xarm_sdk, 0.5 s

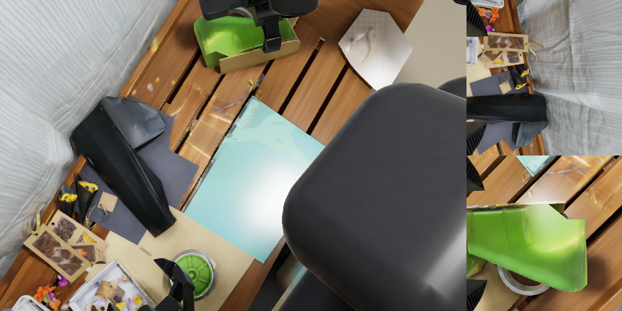R 377 -306 92, -1 5 -100, 80 -60 -4, 94. L 258 222 238, 80 -13 -59, -15 -99 1, 94. Camera 149 90 1193, 10 -14 -99, -80 -60 0
right.set_servo_cartesian([377.0, -306.4, 91.7, -177.5, -2.0, 53.2])
right.set_gripper_position(847)
left.set_servo_cartesian([257.6, 222.2, 238.1, 179.1, -53.7, -7.9])
left.set_gripper_position(850)

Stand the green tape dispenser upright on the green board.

right.set_servo_cartesian([378.0, -307.0, 86.4, -176.8, -1.9, 52.6])
right.set_gripper_position(850)
